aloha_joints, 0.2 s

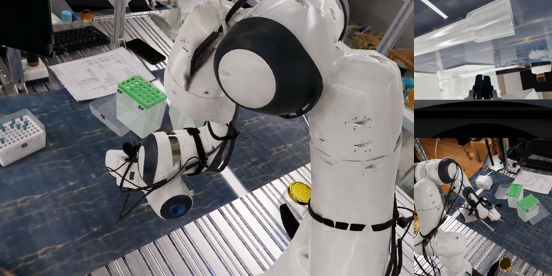R joints 35 26 -14 -144 -143 126 54, 524 85 40, 88 -22 -41, 31 94 15, 0. Camera -51 442 774, 49 -53 -69, -55 -80 23
[0.617, 0.462, -0.243, -2.520, -2.496, 2.195, 0.935, 0.00]

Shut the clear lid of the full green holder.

[0.618, 0.441, -0.242, -2.529, -2.495, 2.200, 0.929, 0.00]
